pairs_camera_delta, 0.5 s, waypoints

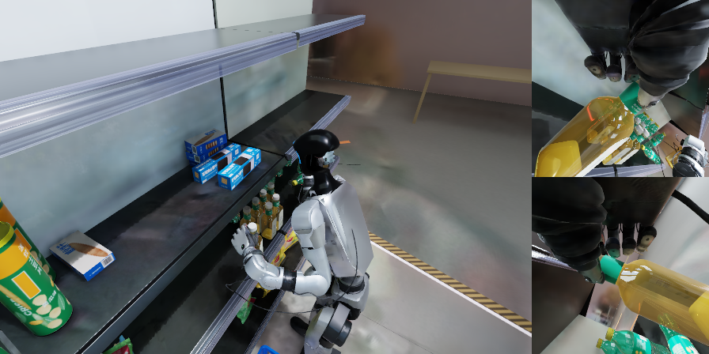R 286 -137 1329, -14 -48 86, -98 22 -4, 23, tips 0 -81 142, -2 -119 140, 8 -81 91, 20 -85 88, 33 -89 77. L -42 192 917, 48 11 87, -71 -54 46, 22, tips -33 101 112, -31 137 111, -15 99 72, 1 101 74, 16 98 65. Camera 953, 0 -82 -57

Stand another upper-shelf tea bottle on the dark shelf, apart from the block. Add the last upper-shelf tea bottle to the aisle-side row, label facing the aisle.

R: position x=-102 y=+90 z=+25 rotation rx=+3.4 ry=-0.6 rz=-3.4 grip=-23 thumb thumb_x=+0 thumb_y=+1 thumb_z=+0 index index_x=+0 index_y=+0 index_z=+0 | L: position x=+14 y=-22 z=+147 rotation rx=-0.6 ry=+13.4 rz=+10.4 grip=-22 index index_x=+0 index_y=+0 index_z=+0
